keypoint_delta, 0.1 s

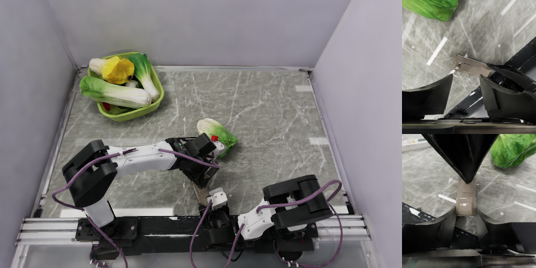R 49 951 283, -38 32 87, 92 0 40, 49. L 16 899 358, 37 92 17, 68 -14 -72, 71. Camera 969, 2 86 51, 100 -3 0

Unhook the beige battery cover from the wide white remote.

R500500500510500504490500496 L514488496491506540467501497
